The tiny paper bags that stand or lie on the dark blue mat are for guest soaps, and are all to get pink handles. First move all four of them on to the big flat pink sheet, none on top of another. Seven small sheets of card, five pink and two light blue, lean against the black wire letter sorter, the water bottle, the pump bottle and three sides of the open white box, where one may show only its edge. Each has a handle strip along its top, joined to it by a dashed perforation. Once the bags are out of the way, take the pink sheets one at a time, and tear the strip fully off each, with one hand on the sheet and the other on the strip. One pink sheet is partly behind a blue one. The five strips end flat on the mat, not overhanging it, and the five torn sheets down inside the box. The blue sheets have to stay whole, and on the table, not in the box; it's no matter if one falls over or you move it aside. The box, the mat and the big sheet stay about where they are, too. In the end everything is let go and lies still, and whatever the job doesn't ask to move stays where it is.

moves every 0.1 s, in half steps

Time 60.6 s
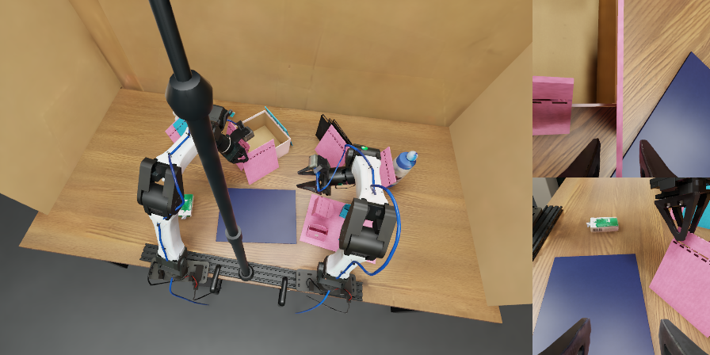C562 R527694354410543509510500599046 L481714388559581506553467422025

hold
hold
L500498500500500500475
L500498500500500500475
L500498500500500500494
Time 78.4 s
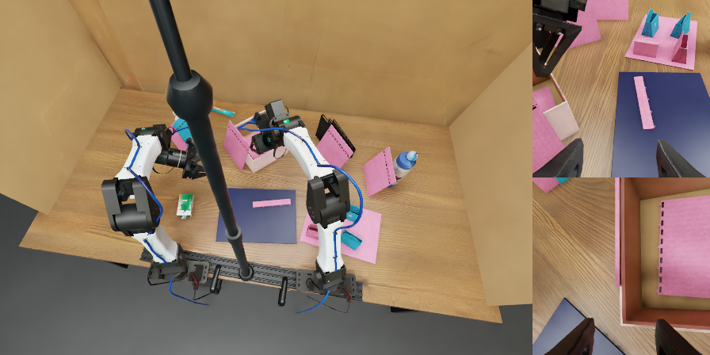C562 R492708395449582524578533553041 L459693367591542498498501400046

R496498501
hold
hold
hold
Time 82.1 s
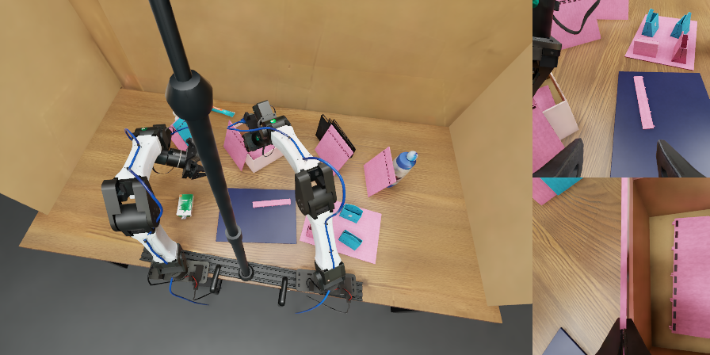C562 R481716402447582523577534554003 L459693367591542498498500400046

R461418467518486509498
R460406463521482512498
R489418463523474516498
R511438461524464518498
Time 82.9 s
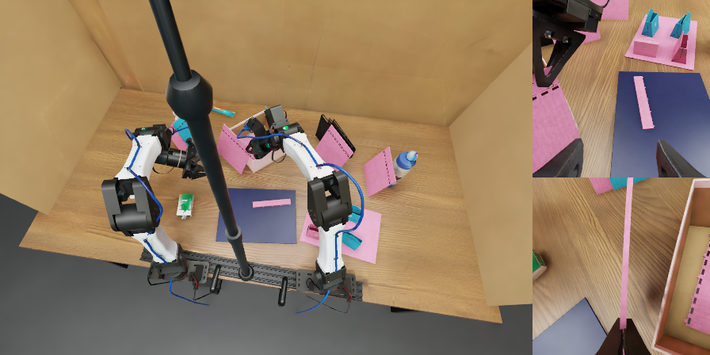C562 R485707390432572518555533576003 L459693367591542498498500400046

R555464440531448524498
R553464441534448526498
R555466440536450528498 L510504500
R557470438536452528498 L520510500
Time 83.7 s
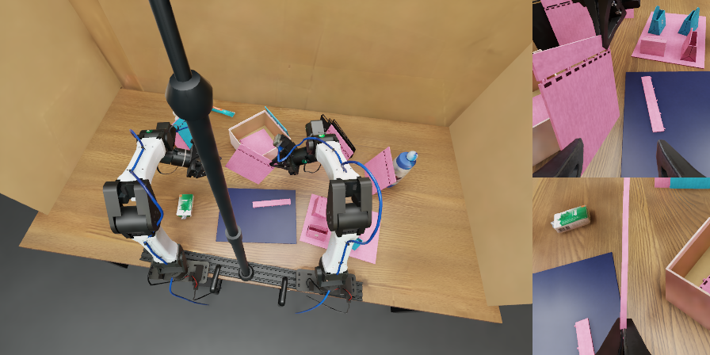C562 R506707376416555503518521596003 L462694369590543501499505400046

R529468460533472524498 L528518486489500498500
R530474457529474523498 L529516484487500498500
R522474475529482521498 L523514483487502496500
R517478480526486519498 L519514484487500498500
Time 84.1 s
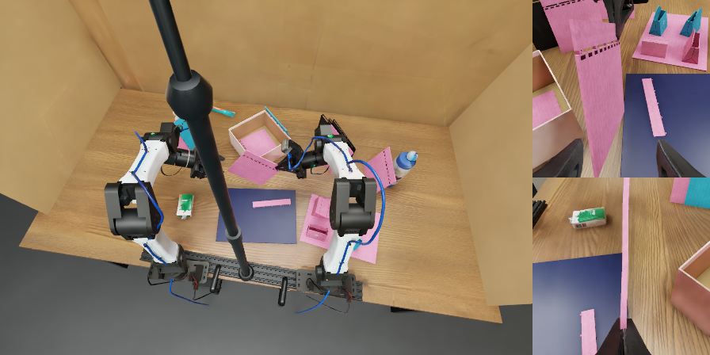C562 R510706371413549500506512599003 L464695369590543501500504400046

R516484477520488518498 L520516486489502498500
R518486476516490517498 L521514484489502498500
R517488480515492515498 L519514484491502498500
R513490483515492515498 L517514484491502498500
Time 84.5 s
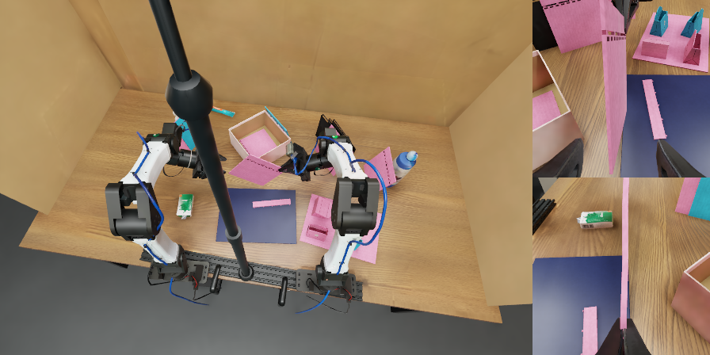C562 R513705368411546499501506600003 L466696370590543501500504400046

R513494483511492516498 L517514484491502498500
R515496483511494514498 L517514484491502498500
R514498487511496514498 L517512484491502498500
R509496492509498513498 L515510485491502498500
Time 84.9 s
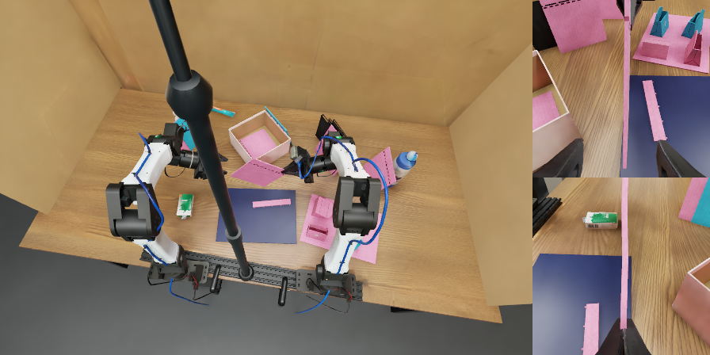C562 R515705367410543498498501600003 L467696370590543502500503400046

R503494493504498511498 L511510486491502498500
R501496494500500510498 L511510484494504499500
R501496496498500511498 L511510486494504499500
R501496496498502511498 L511510486494504499500
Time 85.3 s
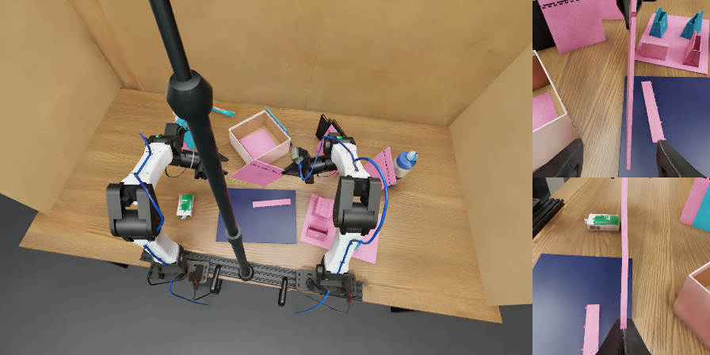C562 R515704366409542497497500600003 L468697369590543501500502400046

R502496498500502508498 L508510488494502499500
L504506491
L501504496
hold
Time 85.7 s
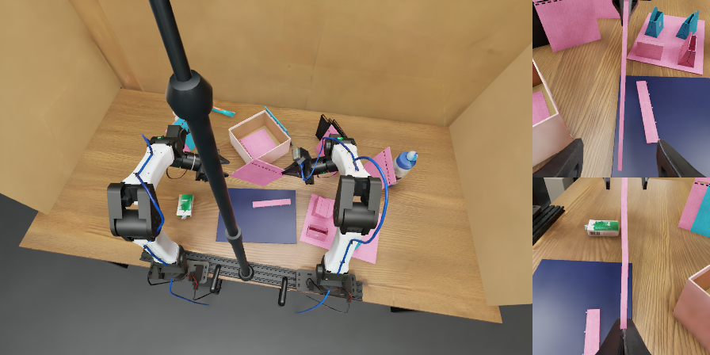C562 R515704366408539498498500600003 L468698368590543499499500400046

hold
hold
hold
L522508500502502498500
L543518500
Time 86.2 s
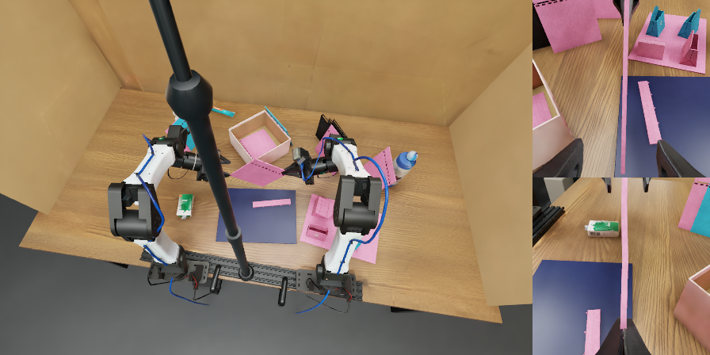C562 R515704366408538498498500600003 L470699368591542500498503400046

L556524497500502500488
L556522495494500501488
L542518496490498502482
L528518498489494504488
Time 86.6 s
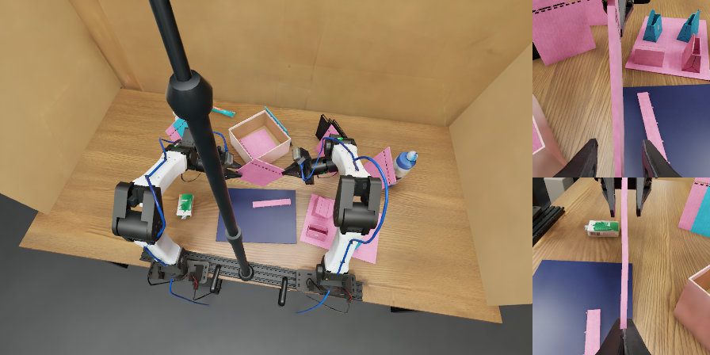C562 R515704366408538498498500600003 L480702367591541497495505400025

L513514504493494504494
L507510503495494505500
L501506506497496505477
L501506504499496504478
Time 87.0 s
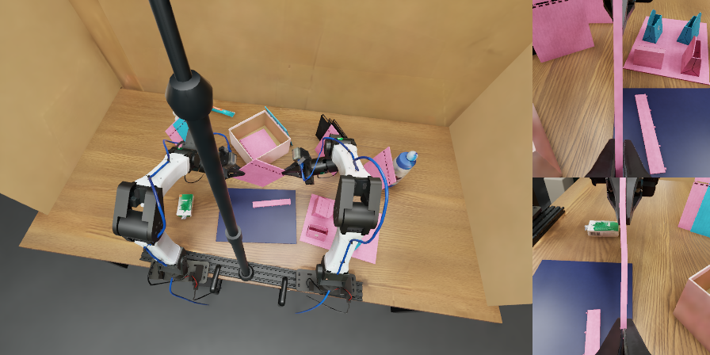C562 R515704366408538498498500600003 L482703367591541497496501400005

L499504506501496504495
L499504506
R504496499500500498498 L497504505
R506492501499500496498 L497504505503498505500
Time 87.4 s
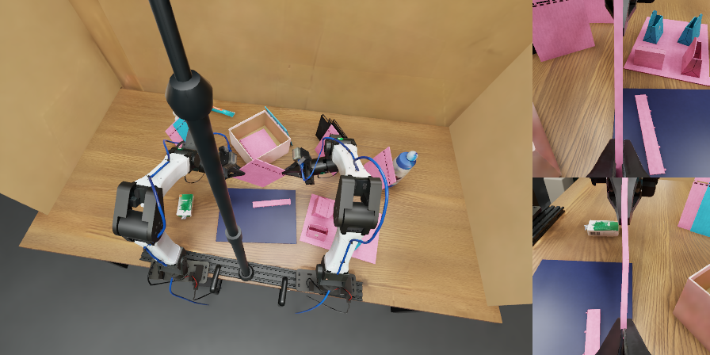C562 R515704365408538498498501600003 L482703367591541497497500400004

R515486501500500492498 L493502505504498511496
R521480504504500487498 L487500505504498520496
R528472509509498482498 L477496509504496532496
R537470511512498477498 L468494523511496545496
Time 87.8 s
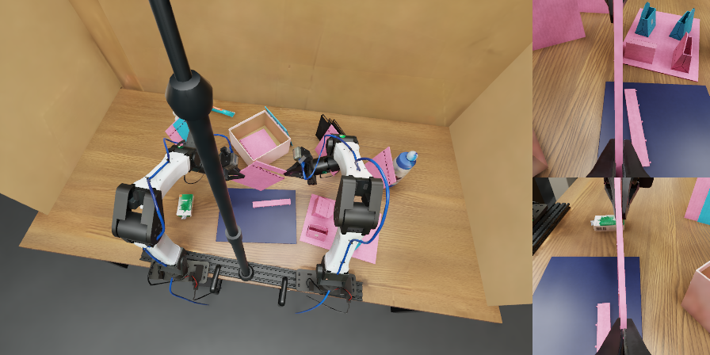C562 R518703364410544495497506600003 L481703364587548494496495400004

R539466513513500481498 L465488527516496548496
R537468513513500485498 L465486529519498545496
R535472513514502487498 L465488529518496541496
R529478511512500487498 L471484528517498533496
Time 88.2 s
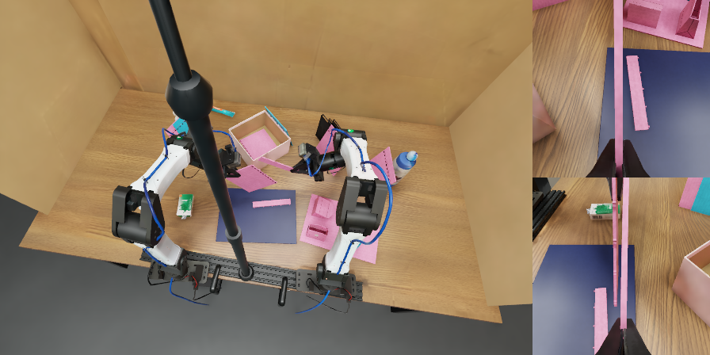C562 R523700365413549497499504600003 L477702365574567496498495400004

R521482504510496490498 L478478525516500527496
R521482504510496490498 L486476521513502524496
R522486506511496492498 L487476519512502522496
R520490506509496492498 L489478518512502520496
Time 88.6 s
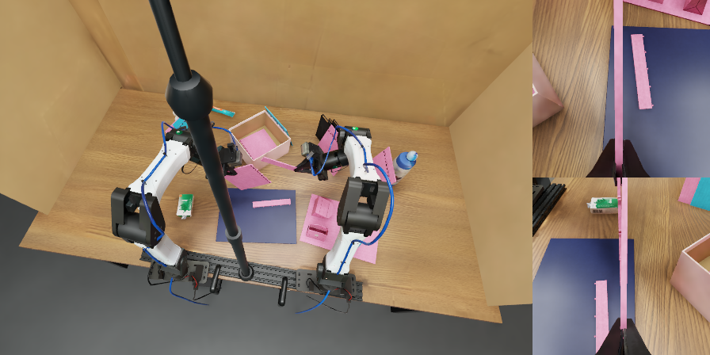C562 R526698365415552497499503600003 L475700365565576497499497400004

R513492506509498494498 L493482518511502512496
R507494507507498495498 L497484517507502507496
R503496505505498495498 L499486516507502503496
R503494505505498497498 L501486516506502501496
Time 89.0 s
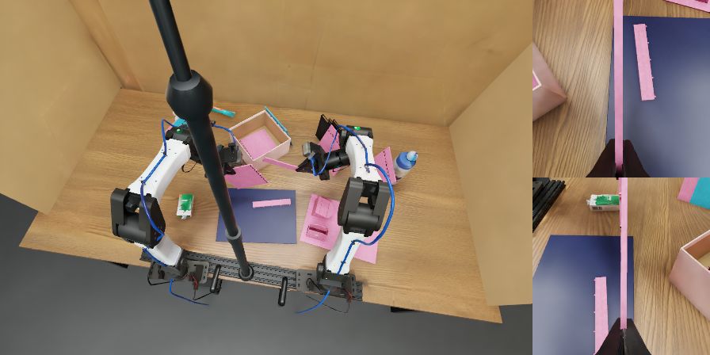C562 R527698365415553498499503600003 L474700366561579499499499400004

R503494505505498497498 L503486514506502499496
R503494505505498497498 L503486514506502499496
R503494505505498497498 L504490511
R501496504 L501496506
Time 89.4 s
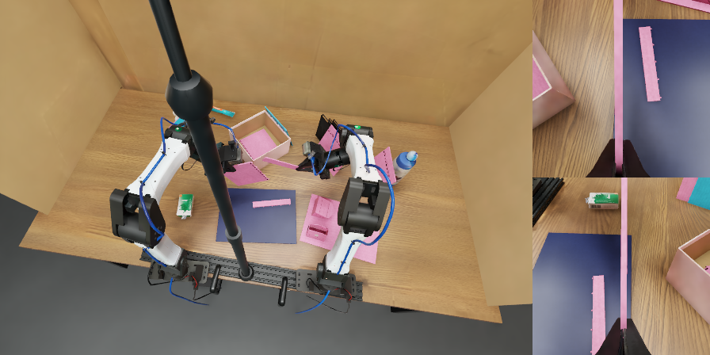C562 R527698366416554498499501600003 L474697367561579501499502400004

L501502504
L500506502
L500504502
hold
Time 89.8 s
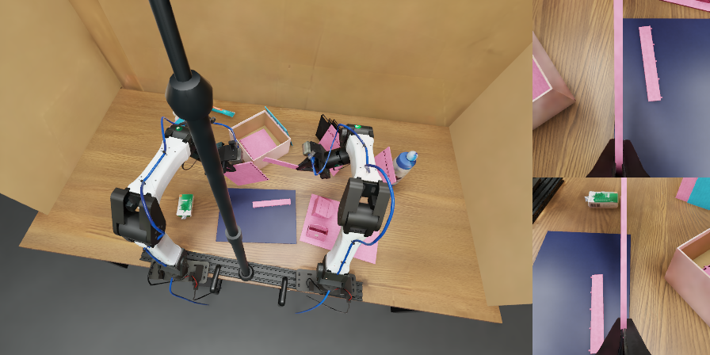C562 R527698366416555499498500600003 L474698368561579500498502400004

hold
hold
R489512496504496499498 L504486520501484504496
R480524494508494498498 L506472540502470510496
R473536489507494495498 L510456553506460519496
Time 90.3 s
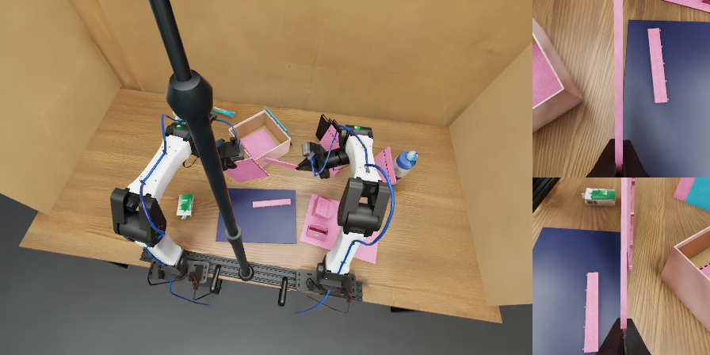C562 R527700367417555500497496600003 L476694371559580505504504400004

R464538481505494493498 L510452559509454525496
R462536481502498489498 L511454557514456530496
R464536481498502488498 L510460551517458535496
R464538481494506489498 L516468550523460536496
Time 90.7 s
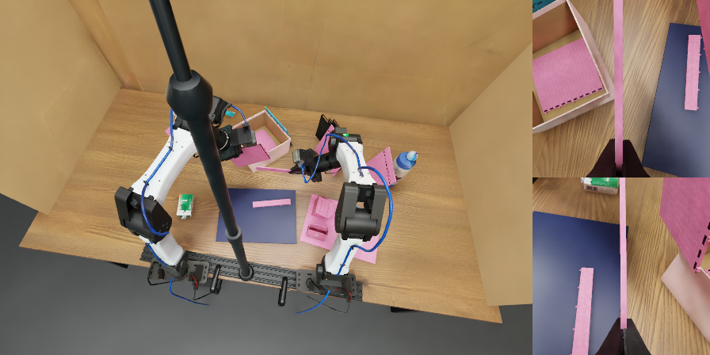C562 R521705366420560502493488599003 L481685378546586522517516403004

R466540480491508487498 L518474551528462537496
R466540480489508488498 L519486553530460537496
R467542480489510488498 L519492557532458537496
R468542482492510489498 L522500561533456534496
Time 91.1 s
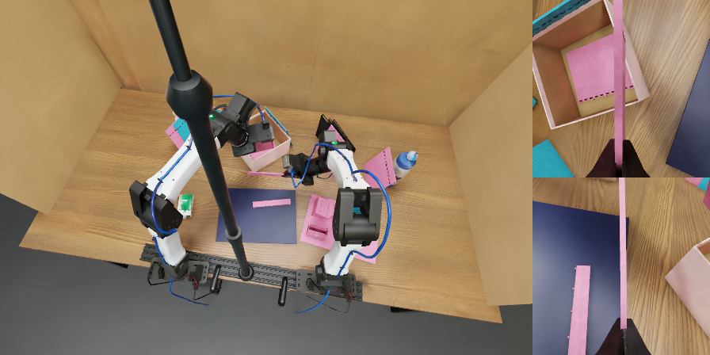C562 R516711365424564504494487599003 L490682384527588539524533409004

R467544480492510489498 L525500564537454531496
R468542482494510489498 L525502566538452529496
R468542482494510489498 L523502567540452527496
R468542482496510489498 L521504567542454526496
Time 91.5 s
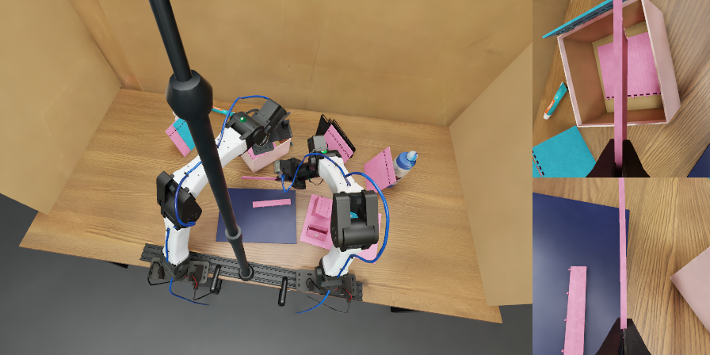C562 R510717365427568508496484599003 L499685391507583555531551420004

R470544481496510489498 L519504566544454528496
R470544481496512489498 L511508567546458528496
R470544483498512488498 L505512564547460530496
R471544485497512486498 L484522564534466520496
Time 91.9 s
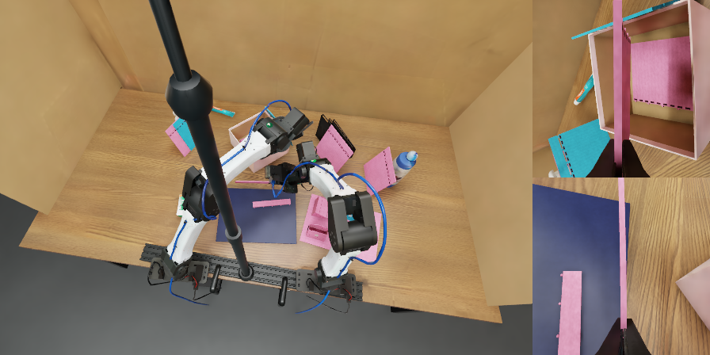C562 R504723364431572512497481598003 L506690399486572568533568435004

R473544485497512486498 L470528563522474510496
R475546487497512484498 L459534559508482500496
R475548487495514483498 L450544557499486496496
R477550488494514481498 L444566556489488496496
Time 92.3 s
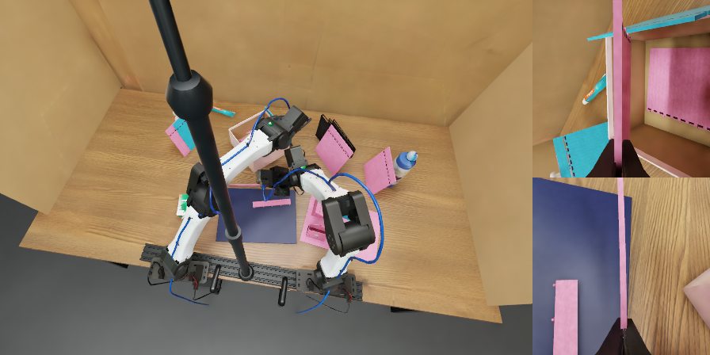C562 R499727364437576516498478598003 L503693408483568572539571442004

R479556488494514479498 L448588549481494496496
R484566489491514477498 L459600541477498496496
R487570488489514476498 L467598531479500496496
R496562489490512480498 L474580522483500497496
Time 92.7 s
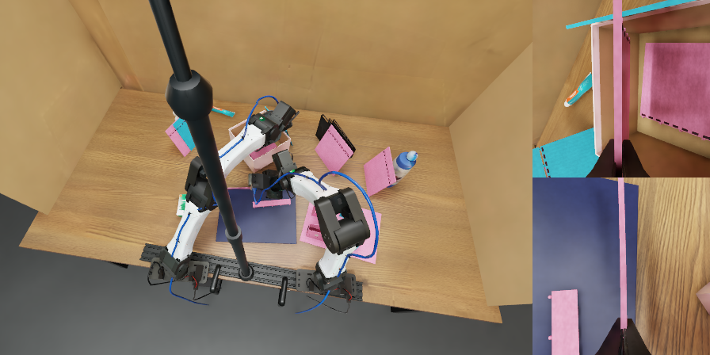C562 R495733363445582517499479598003 L498704415485574566543565437004

R501556494493510485498 L476570515485500499496
R502552498496508491498 L478562512487498498496
R503554493495506493498 L476562511488498500496
R503554485491504494498 L476560511488496500496
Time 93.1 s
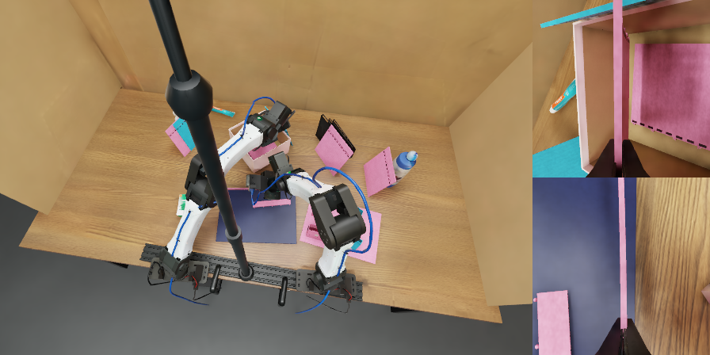C562 R494738365449584519501478598003 L497709418488577563544561433004

R502552481491504494498 L475556509490496502496
R500546482491504496498 L477548509492496502496
R502546481491504496498 L477542509494496501496
R503546483491502496498 L475544507493496504496
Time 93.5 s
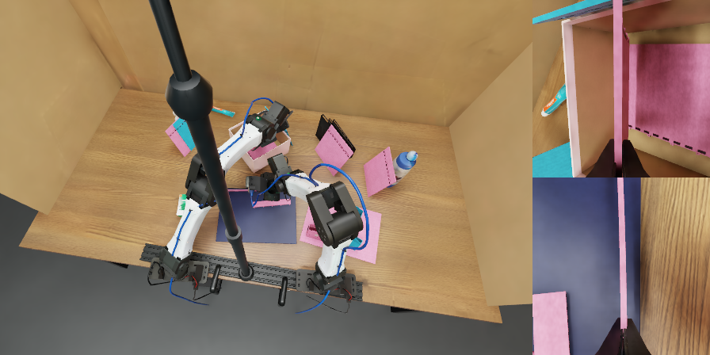C562 R494741365449584519501478598003 L496712419490578561544559432004

R504548481491502496498 L473548507493496504496
R504542481493502495498 L474546505493496505496
R504534481493502497498 L476538503495496505496
R502530481493502497498 L478532500495496505496
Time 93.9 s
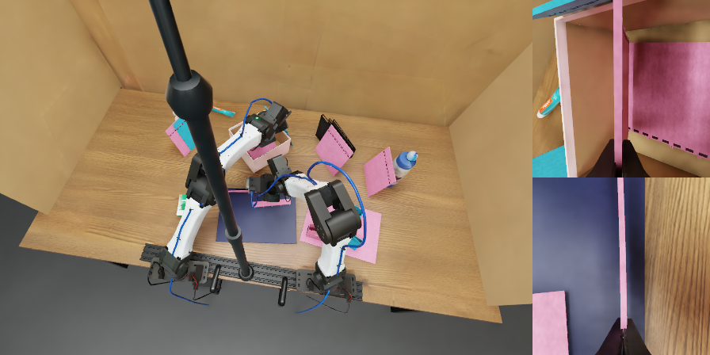C562 R494743365450584519501479598003 L496714420490579560544558431004

R502528481493502497498 L478532500495496505496
R502528481493502497498 L478530500495496505496
R502528481493502497498 L478530500495494505496
R503524485493502497498 L482524500496496503496
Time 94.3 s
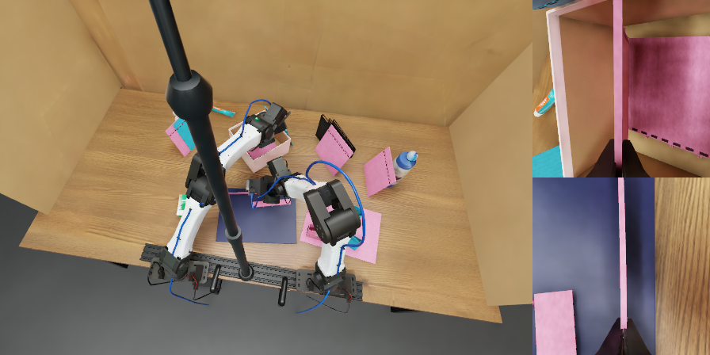C562 R494745363450585518501480598003 L494717420488580559544557431004

R502512491496502499528 L488516500498496502532
R502504498498502498528 L494506499500498502532
R500502498500500498517 L498498500502498500520
R503506493 L498498500
